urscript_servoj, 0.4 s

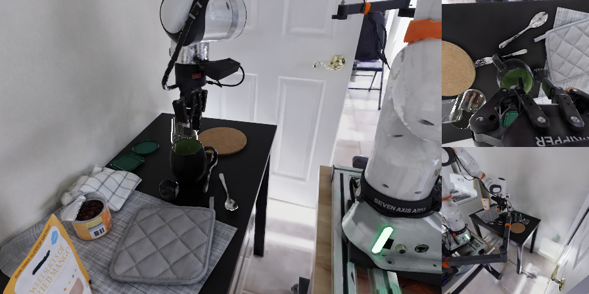R joints -5 -1 -9 -141 11 138 -19, 460 -89 180, 1 14 -99, 7 99 14, 37. Camera 168 501 541, 29 -79 -54, -95 -32 -4
servoj([-0.0895, -0.0215, -0.1552, -2.4589, 0.1999, 2.4127, -0.3314])
rq_move(141)

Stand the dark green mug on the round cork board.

servoj([-0.0743, 0.1107, -0.1380, -2.3669, 0.3254, 2.4414, -0.3732])
rq_move(140)
